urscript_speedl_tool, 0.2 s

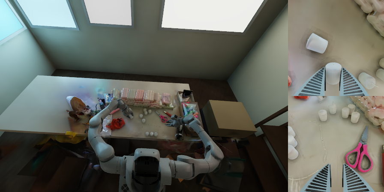R 298 1256 614, -53 80 26, 44 0 90, 28. L -117 1285 717, 25 96 12, 82 -27 50, 35. Camera 1327, 2 78 63, 100 -3 0

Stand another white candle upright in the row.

speedl(in_tool([0.000, 0.000, 0.000, 0.00, 0.00, 0.00]), a=5) # right
rq_move(191) # right
speedl(in_tool([-0.050, 0.012, -0.035, -0.21, 0.27, 0.34]), a=5) # left
rq_move(193) # left
